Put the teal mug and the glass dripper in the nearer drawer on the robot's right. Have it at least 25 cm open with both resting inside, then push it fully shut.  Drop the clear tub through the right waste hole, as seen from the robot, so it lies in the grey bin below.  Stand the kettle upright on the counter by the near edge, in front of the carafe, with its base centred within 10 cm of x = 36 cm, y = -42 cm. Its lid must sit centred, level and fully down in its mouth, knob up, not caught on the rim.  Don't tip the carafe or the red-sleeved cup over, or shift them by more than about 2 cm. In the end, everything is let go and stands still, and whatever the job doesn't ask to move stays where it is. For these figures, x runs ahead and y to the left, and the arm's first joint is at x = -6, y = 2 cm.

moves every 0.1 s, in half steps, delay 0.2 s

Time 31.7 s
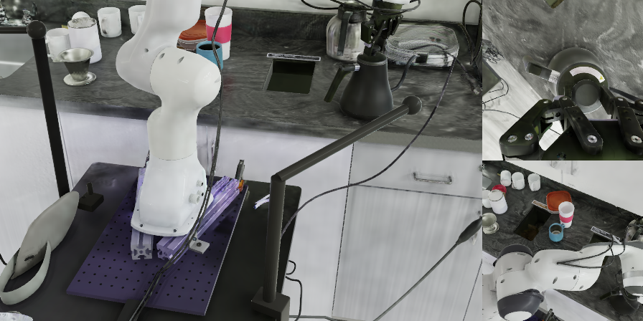C534 R584660617489598514578500563049e485565560

hold
hold
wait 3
R506468489499498496500
R513436479500496494500
R519438456499488483495
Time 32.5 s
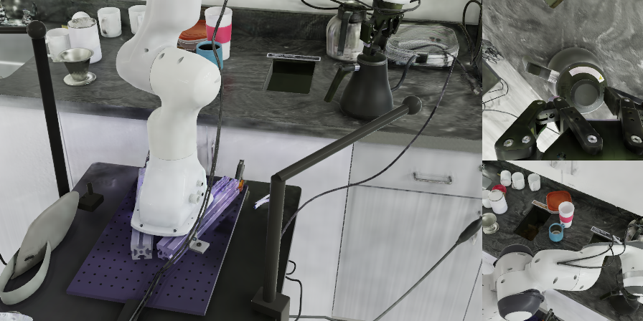C534 R585659617489599513578500563056e485564560

R524470440500482475495
R526510435500480468492
R525516437504480470495
R525520437505484472492
R524528438504486474495
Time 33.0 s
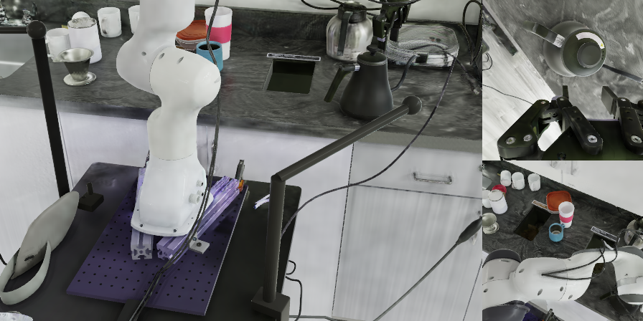C534 R591651605507599513567486573048e479560551

R524540445504486476493
R523542449506488477500
R522548452506490481495
R518552458508490482500
R516558470507490484500
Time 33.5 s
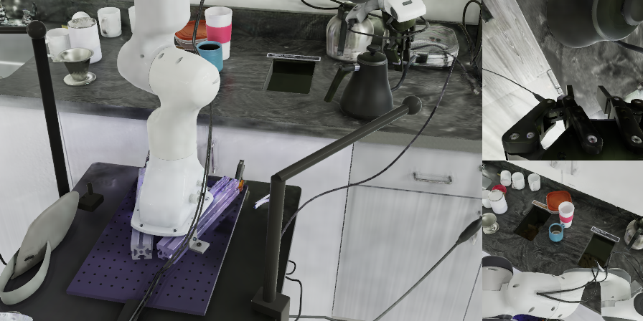C534 R598659590526595519553470579037e476558544

R518564472507492484500
R518566476507492485500
R519564479507492485500
R518564478507494485500
R517564480507494485500
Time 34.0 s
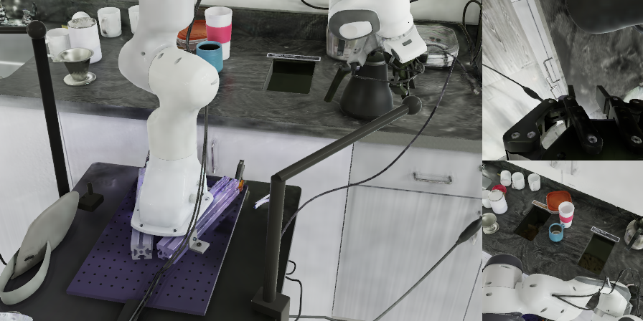C534 R603674582537589527541459581035e481560548

R516564482507494485500
R518564483509494486500
R518564483509494486495
R518566483509494486495
R516566482506496487500
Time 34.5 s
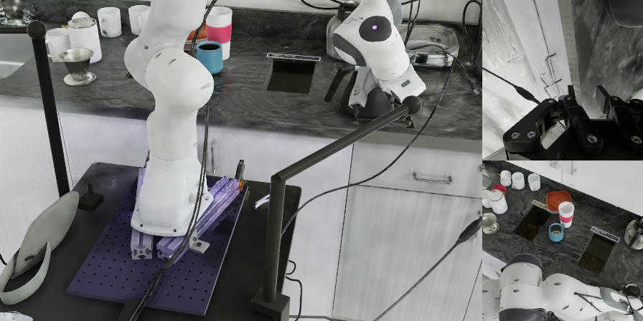C534 R606691576545582534531450580034e492567555

R515566486506496487500
R514566488508496488500
R516566484508496488500
R509540486504498493500
R507532492504498495500
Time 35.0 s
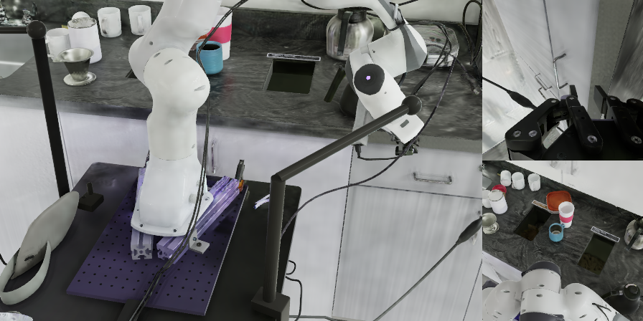C534 R610709573551575542522441578030e505575557

R508528496504498495500
R508542490504498495500
R506532489
R506516496501500496500
R503512499
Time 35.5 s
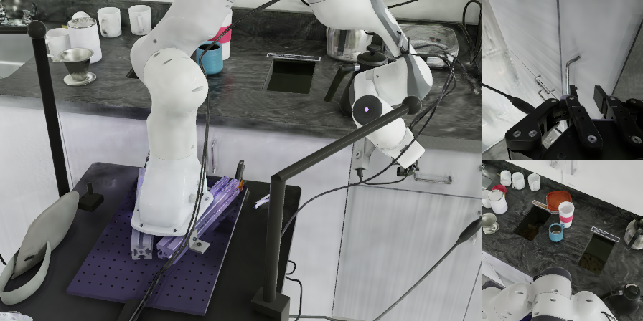C534 R612719570554570547518437575030e512582558

R500520494501498496500
R502518492
R504512493
R501512496501500498500
R501514498
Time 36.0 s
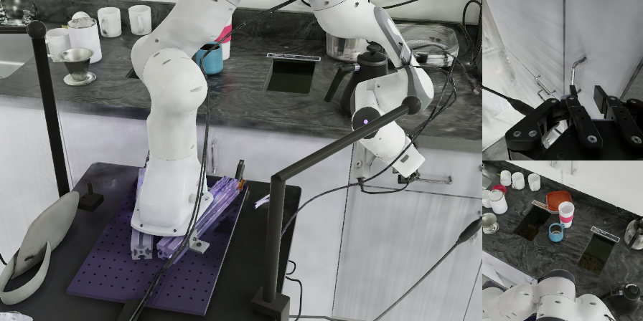C534 R613723570555568548515435575030e515585559

R499514496
R502506494
hold
hold
hold
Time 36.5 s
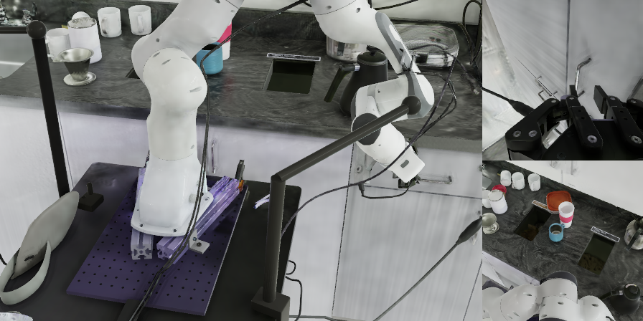C534 R613725569555568549515435574030e517587559

hold
R512516508504500499500
R525534519509500499500
R534546524509500499500
R530542518
R526524517503500497500
R517516512
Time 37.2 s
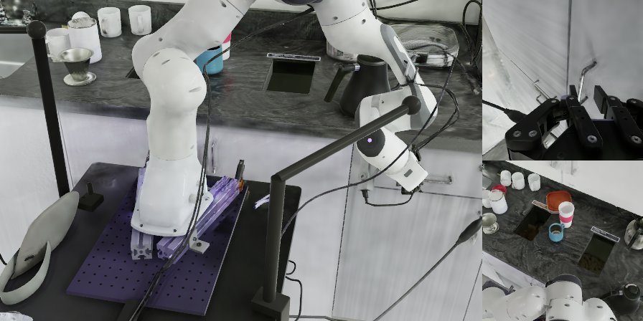C534 R618732573556565552514431571030e521594560

R514516509503500499493
R512512508502500501493
R513510511502500501495
R510512508
R505508504
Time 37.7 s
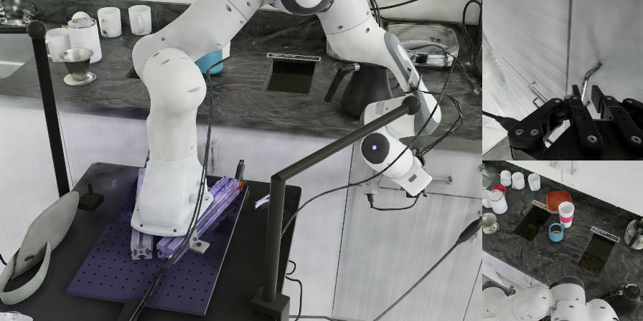C534 R622736576556563553513430570023e524599561

R505506504
R506506506
R510508508
R507508504499502502477
R504504501500502500477
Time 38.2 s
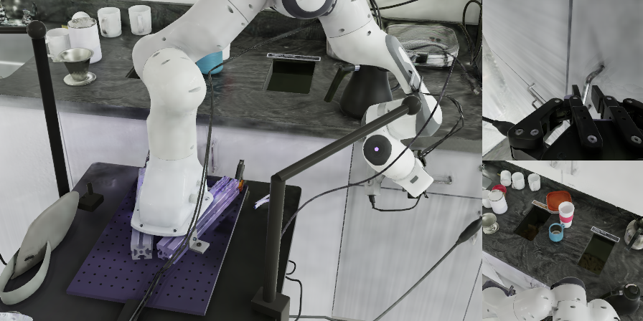C534 R623738577556563553513430570023e525601562

R500500500500500500480
R500500500500500500490
R499502497500500500491
R499502497500500500491
R494502475491500501491
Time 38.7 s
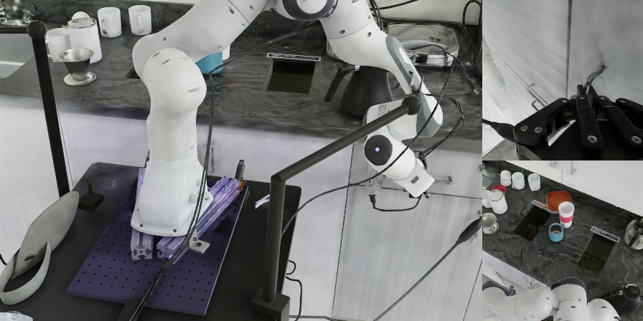C534 R624738578557563553513430570009e525602562

R489502450484500503491
R484502425477500505491
R482502419477500507491
R486502432480500504491
R489502444484502505491
R492502461491502501491
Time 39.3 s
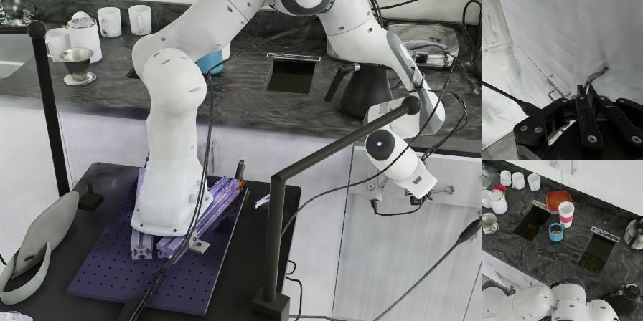C534 R621738564554572544515441579009e524600562

R493502468
R495500482500500500514
R497500491500500500513
R498500499500500500513
R499498504500500500505
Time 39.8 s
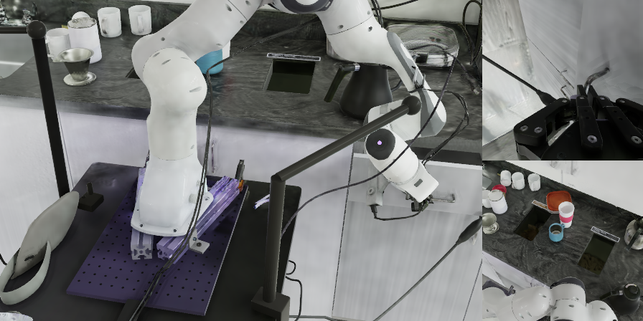C534 R620739557554575539516445582013e523598561

R487466500494500500505
R475434494490502499505
R475398506478504497516
R482390517470504496511
R493414540467502506514
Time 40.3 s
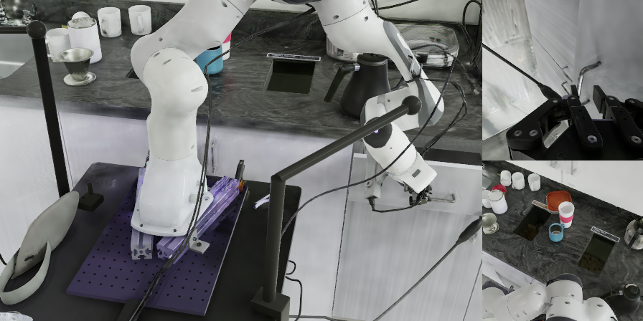C534 R617730555555576534516450585028e519592562

R495440549472498516506
R502476532485496514505
R505500518493498516500
R503514509497498516500
R506518527493494523500
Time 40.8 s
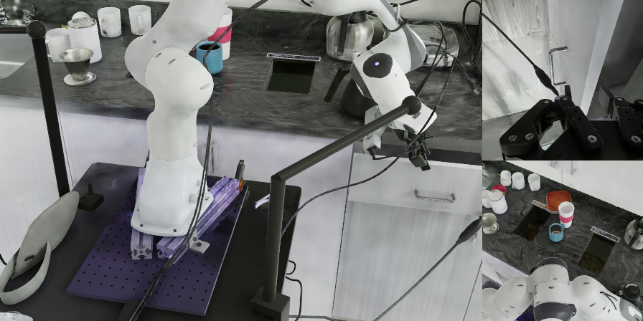C534 R616714564549585516518472594043e508582567

R503514530494496517500
R499520508498498514500
R498526487501498509500
R500518475499498510500
R501506477496498507500
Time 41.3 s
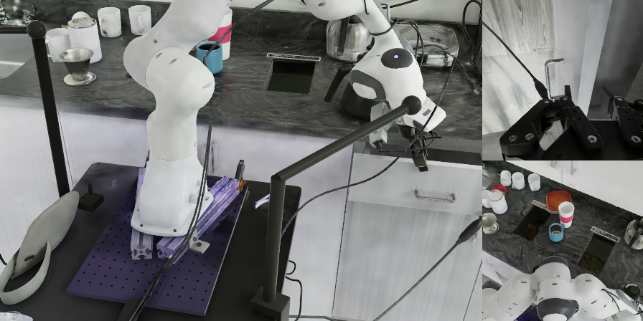C534 R616718567536592514518478596043e509585570

R492496460484500511500
R486496439474500515500
R482494420467502519500
R484494421467502517500
R483494423467502519500
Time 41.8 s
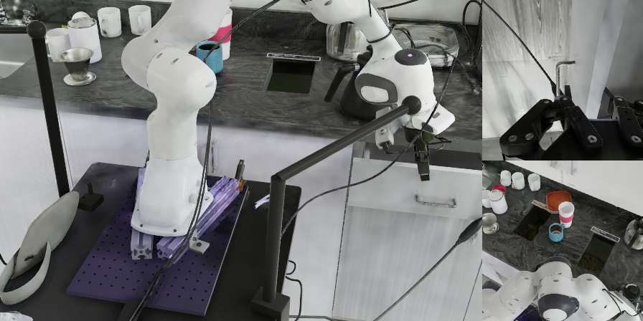C534 R614719557526596504518491598043e509587572

R483496423465502518500
R484494421465502518500
R484494421465504516500
R483494423465504516500
R485494424463504515500
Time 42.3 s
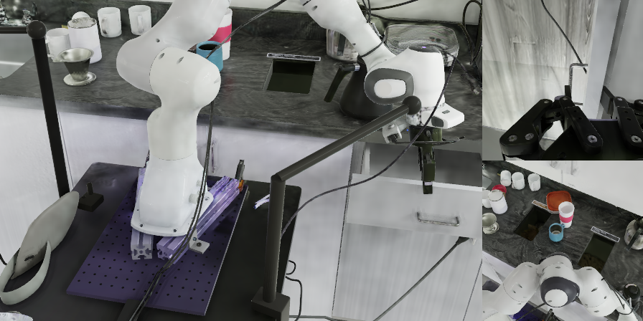C534 R610718539512596475518523596043e508594582

R486494428464504514500
R485494430466504514500
R491492451478504510500
R495490471488502505500
R505464516503500499500
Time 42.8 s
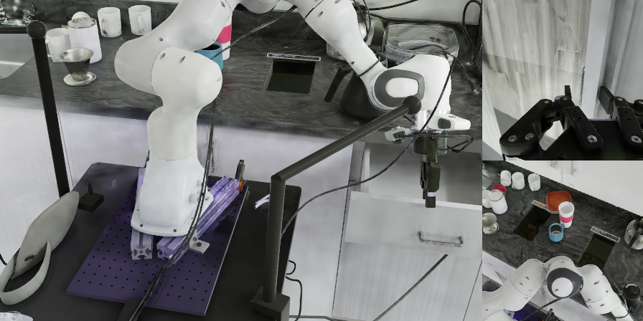C534 R607717521499585448516552584043e508603589

R509440545509500499500
R505428554513502498500
R503436543511500499500
R501472517
R498494506
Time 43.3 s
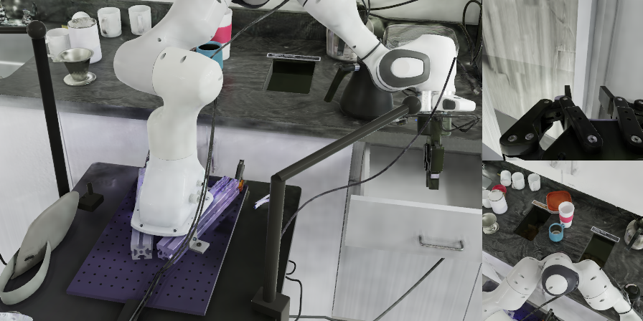C534 R608705527499587451516548586043e505598589

R498504499
hold
hold
hold
R495504503502502501500e499494496
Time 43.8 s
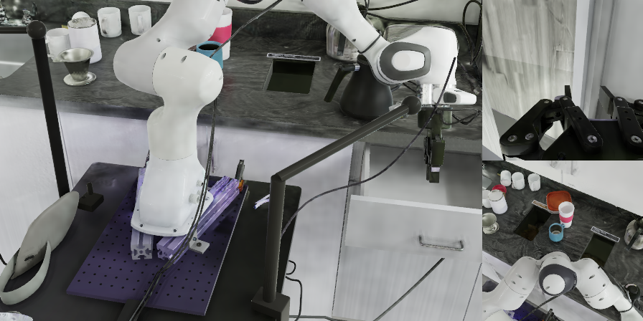C534 R608703528499588452516547587043e504595588

R477514507505502504500e498482487
R452528518510504509500e497464472
R431536532511504512500e491444455
R419536549513502513500e487432443
R409528567515498513500e478424432
R403514584517492512500e469420422
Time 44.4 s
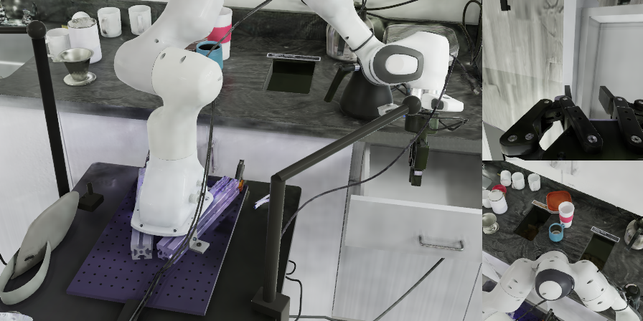C534 R597709534492591458515542589043e502588582

R405494597516486507500e457418412
R410472603515482501500e444420408
R415454600512478495500e432426406
R423440595509476490500e423436408
R432430581507474484500e415446413
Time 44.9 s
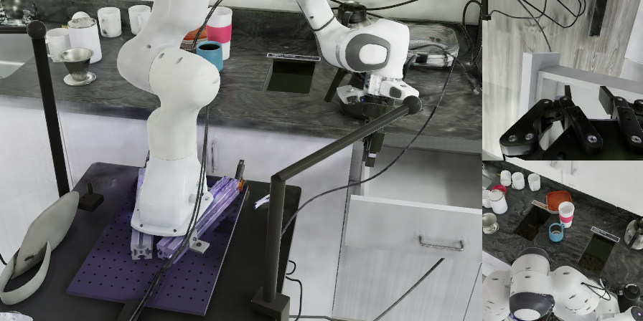C534 R573708558489595470502530595043e491569562

R443424566503474478500e410458420
R448428550502476475500e409468430
R458436537500480475500e417480444
R469448524499484477500e430488456
R479462512497488482500e447494470
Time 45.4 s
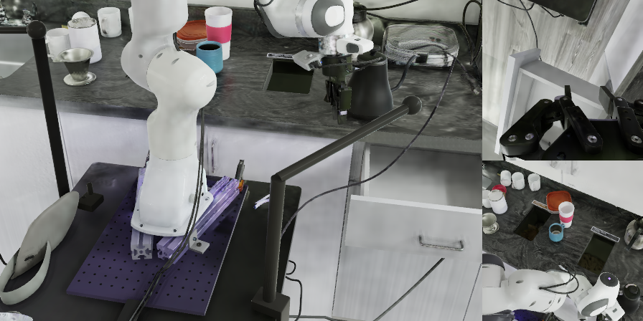C534 R558689578512596475484527595043e470557543

R490478505499494489500e470498484
R498494499e490500497
hold
hold
hold
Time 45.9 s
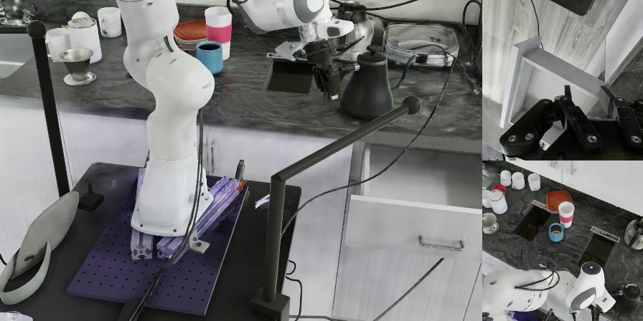C534 R554682580524594476481529594043e460555536

hold
R486500518500498500500
R471498537502494501500
R455498553503494499500
R452496552504494499500
R451496553504492499500
R452496556504492499500
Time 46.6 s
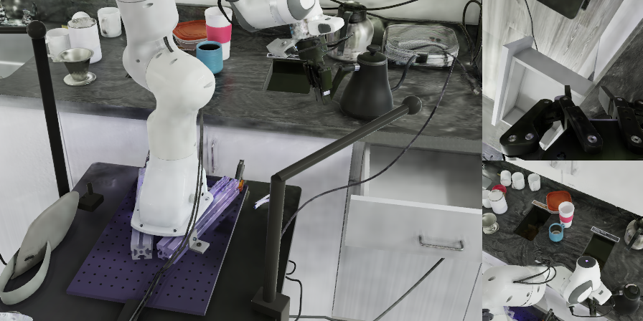C534 R548682588526594478477528593043e458555536

R453496554504492499500
R451496553504492501500
R452494552506490500500
R453494554506490500500
R451496553506490500500
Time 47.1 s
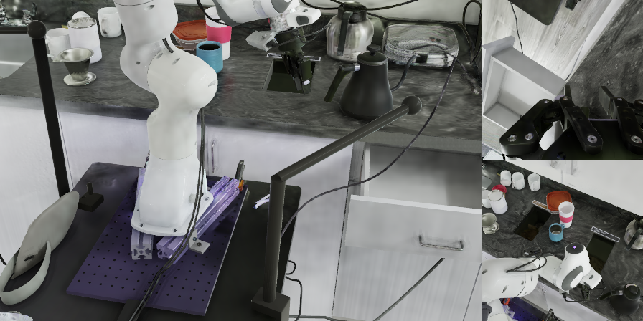C534 R536681603528595484469525592043e455555536

R453496554506490500500
R453496554506490500500
R454496552506490500500
R451494553506488500500
R453494554506488500500
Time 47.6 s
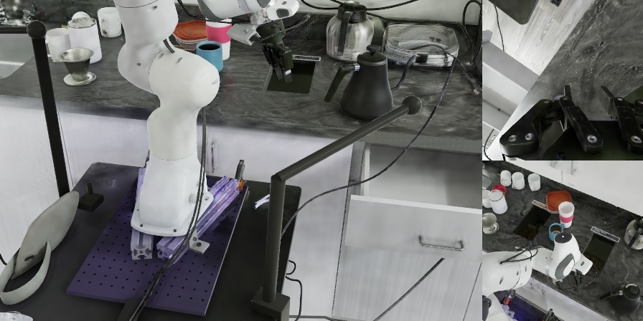C534 R524680617530595492460520589043e453555536

R453496554506488502495
R455496555508488502495
R452496556508486502495
R453496554508486501500
R451496553508486501500
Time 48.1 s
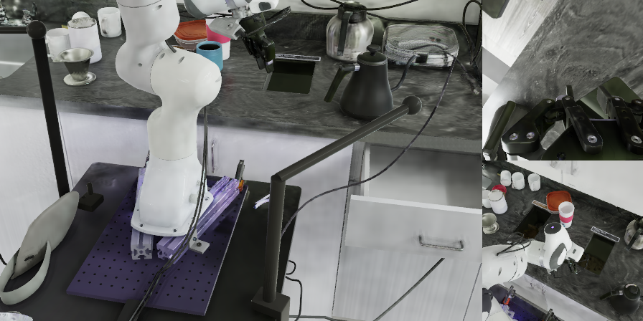C534 R512679631530595502449514585038e453555538

R453496554508486502500
R453496554506486502500
R455496555506488502500
R453498554506488502500
R453498554508488502500
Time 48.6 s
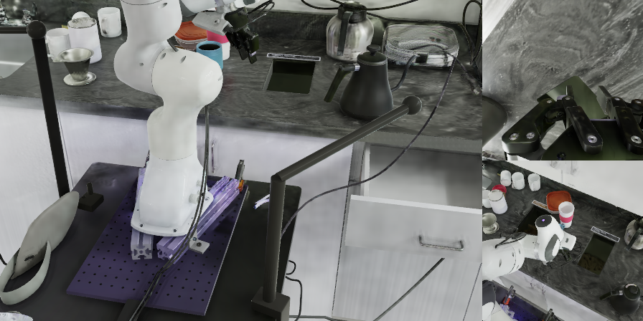C534 R500678645529595512438508578038e454555541

R452498556506488502500
R455500555506490502500
R454502557504492501500
R457502553504492501500
R472500533
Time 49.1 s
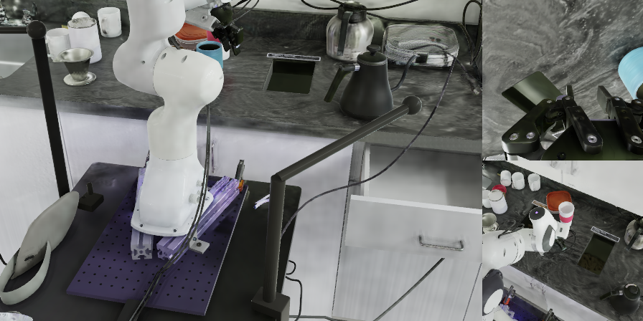C534 R488678659526594521430503571038e455556547

R479500527502496501500
R479502527
R472504533502496501500
R484502524
R490500518
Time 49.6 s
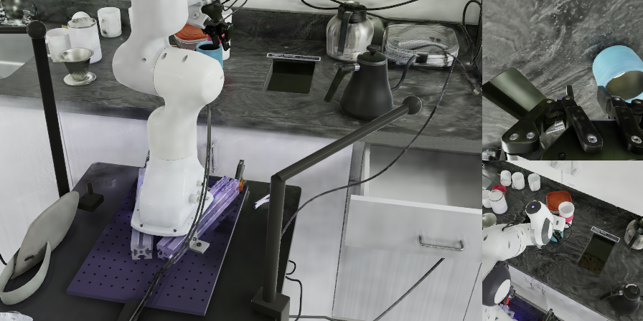C534 R480678668524594524427501568038e457557553

R487500515
R487502515500500500500
R492500512
R492500510
R490502511500498500500
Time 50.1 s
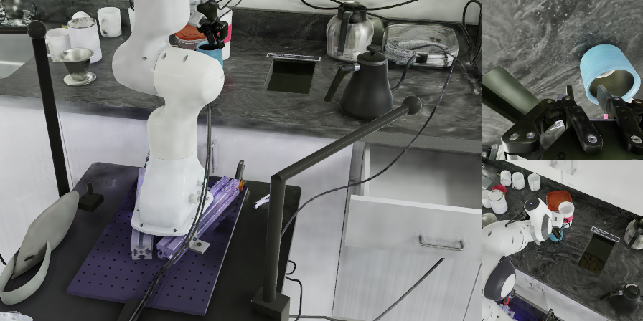C534 R476679673523594525426500567038e458558557

R490502511
R495500509
R497500503
hold
hold
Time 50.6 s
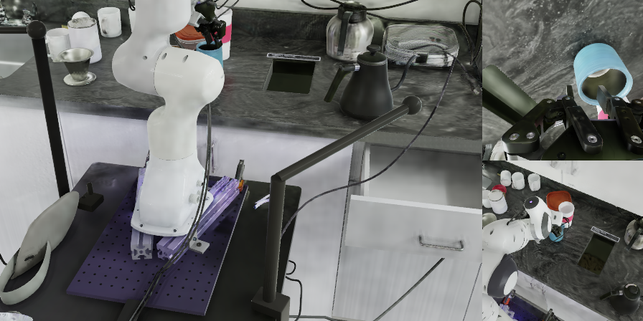C534 R475679675523594525425500567038e459558559

hold
R505516504500500500494
R508530507500500500494
R510538509
R508522507
R507512504
R505512504
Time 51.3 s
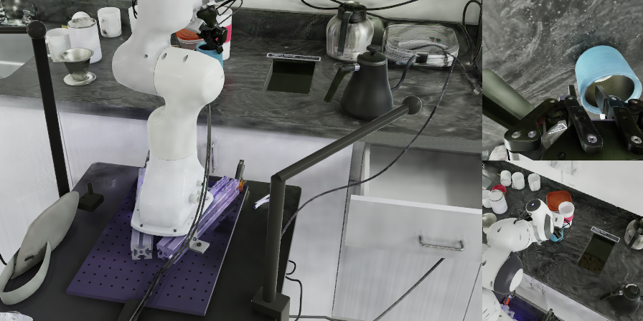C534 R476685676523594525425500567032e461560563

R505516504
R504516506
R504512506500500500495
R504512506500500500495
R504512506
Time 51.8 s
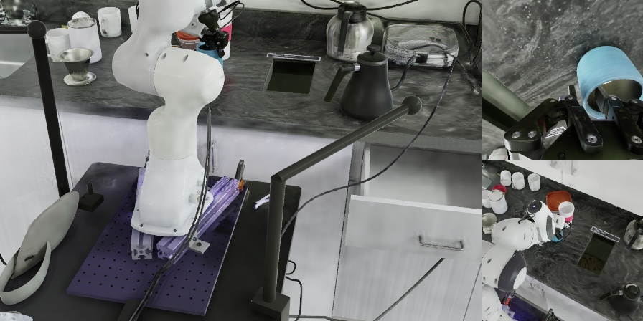C534 R477688677523594525426500567032e462561565

R503508503502500501473
R501504503502500501473
R502500501500500500476
R500500500500500500485
R500500500500500500489
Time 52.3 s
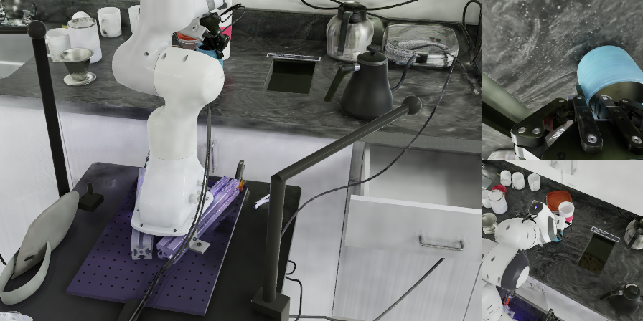C534 R477690677523594525426500567013e463562567

R500500500500500500489
R499486496500500500489
R498472493
R501450479
R504440470500502500490
R520446458500506500490
